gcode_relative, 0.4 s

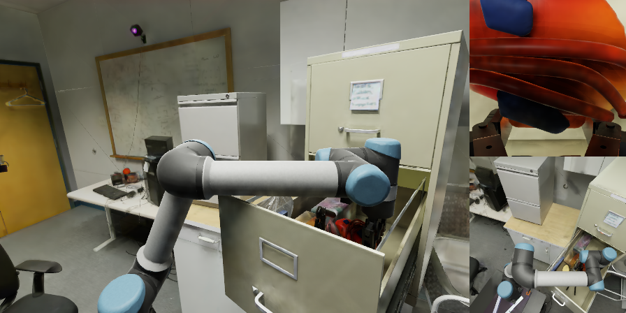R 404 -564 229, -1 -1 -100, 97 -25 0, 53. Camera -253 -547 645, 82 52 -24, 53 -85 -5

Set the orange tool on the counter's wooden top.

G91 G1 X-6.3 Y-6.6 Z71.7 A0.0 B0.0 C0.0 S13.2
